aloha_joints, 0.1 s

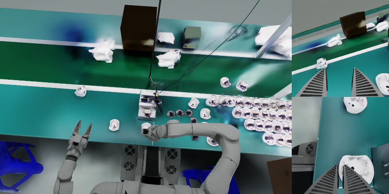R joints -11 -38 -88 -133 72 -74 -9, 366 57 64, 18 34 -92, 98 2 20, 10. L joints 154 15 -50 -145 -30 14 -17, 367 453 202, 94 0 -35, -10 -96 -27, 62. Camera 35 57 1306, 45 2 -89, 7 -100 2
[2.696, 0.269, -0.880, -2.531, -0.526, 0.243, -0.298, 0.52, -0.190, -0.661, -1.530, -2.318, 1.252, -1.285, -0.148, 0.08]

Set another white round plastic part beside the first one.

[2.696, 0.269, -0.880, -2.531, -0.526, 0.243, -0.298, 0.52, -0.203, -0.522, -1.508, -2.214, 1.309, -1.312, -0.223, 0.00]
